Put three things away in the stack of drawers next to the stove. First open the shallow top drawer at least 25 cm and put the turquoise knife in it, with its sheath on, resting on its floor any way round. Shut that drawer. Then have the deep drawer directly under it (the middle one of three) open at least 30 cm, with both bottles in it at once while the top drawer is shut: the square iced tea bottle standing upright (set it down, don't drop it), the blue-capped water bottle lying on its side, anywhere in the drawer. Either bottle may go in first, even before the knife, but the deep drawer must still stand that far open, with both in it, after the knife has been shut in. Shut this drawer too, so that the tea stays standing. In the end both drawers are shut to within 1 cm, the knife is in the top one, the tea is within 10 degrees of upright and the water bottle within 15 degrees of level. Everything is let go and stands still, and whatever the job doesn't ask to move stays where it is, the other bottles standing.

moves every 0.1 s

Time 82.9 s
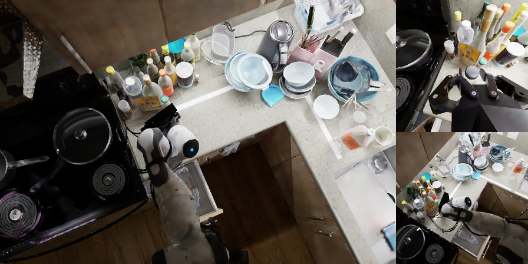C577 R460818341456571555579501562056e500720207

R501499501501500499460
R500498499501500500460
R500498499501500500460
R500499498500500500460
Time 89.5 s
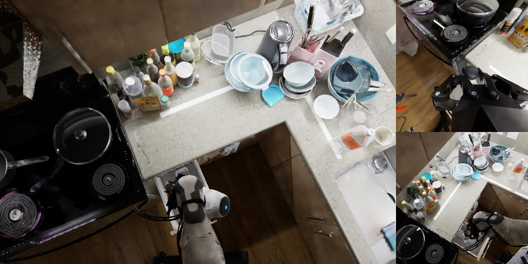C577 R471833263435573522533501594040e513691182

R495533500503489502490
R495536500502490502490
R495539500502490503490
R495543499502489503490
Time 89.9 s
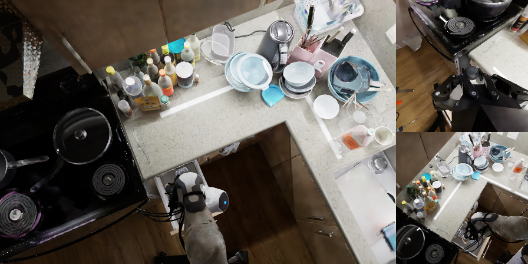C577 R470844262433573516524501597040e515698191

R495535499502491503490
R496538500502492502490
R495540500502493502490
R495544500502493502490
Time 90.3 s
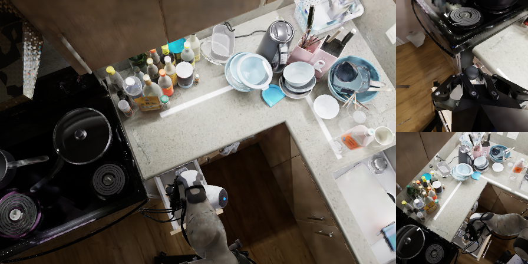C577 R470856261432572511518502598040e516706199

R496536500502494502490
R496539500502495502490
R497541501502496502490
R496546501503496502490
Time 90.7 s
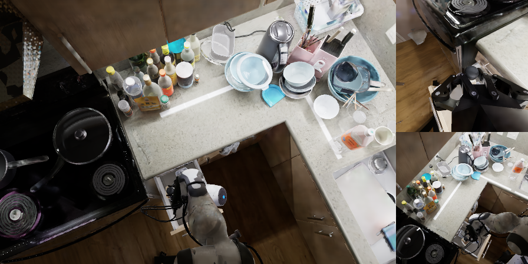C577 R469866261431572509514502599040e516714205

R497537501503497501490
R497540501502498501490
R497543502
R497547503
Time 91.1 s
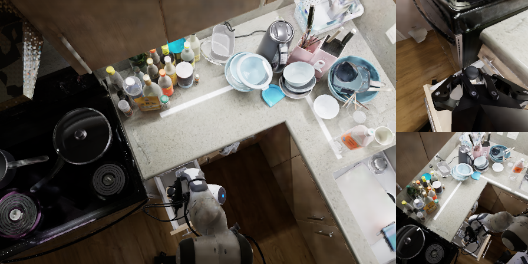C577 R469878260430571507512502599040e517725211

R497539502
R497542502
R497544502
R497548503503501500490
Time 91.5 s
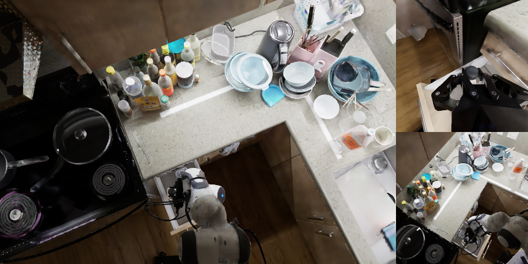C577 R469888260430571506511502599040e518734214

R497540502503501500490
R497543502
R496545502
R496549502
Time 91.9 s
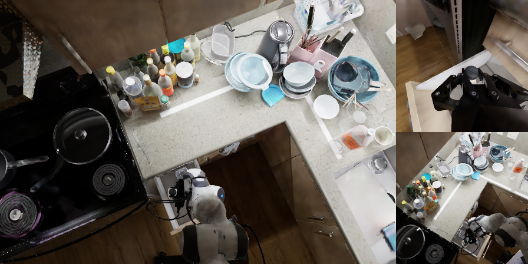C577 R469900260430571507511502599040e518745217

R496540501
R496542500
R496544500
R496540501
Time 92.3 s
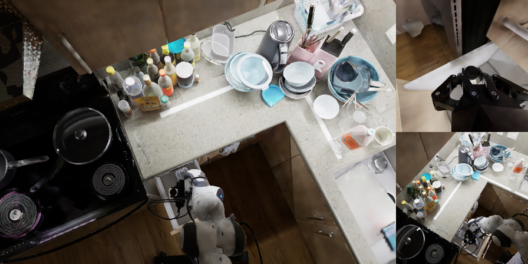C577 R469911261430571507512502599040e518756218

R496536501
R496531500
R496527499
R496524499
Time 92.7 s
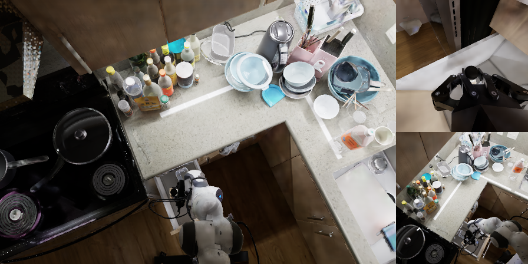C577 R469921261430571508512501599040e517765218

R496523498
R496517497
R496512497
R496507496
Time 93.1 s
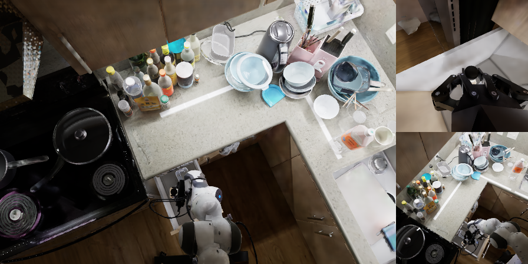C577 R469925262430571508513501599040e516769218

R497505496
R497505494501499500518
R497505493501499500518
R497505493501499500518
